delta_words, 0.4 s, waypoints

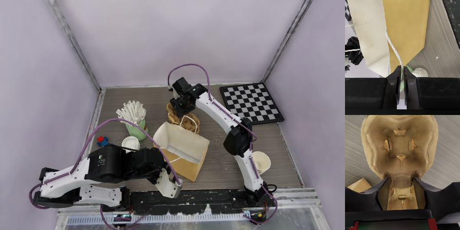R 30 794 550, -25 89 37, 83 0 56, 45. L -59 630 222, 54 79 28, -43 54 -72, 6. Camera 940, -2 83 56, 100 3 0

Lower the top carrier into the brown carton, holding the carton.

R right 22 up 77 near 35 tipaway 5 ccw 6 tipleft 5 close 11 L right 0 close 3
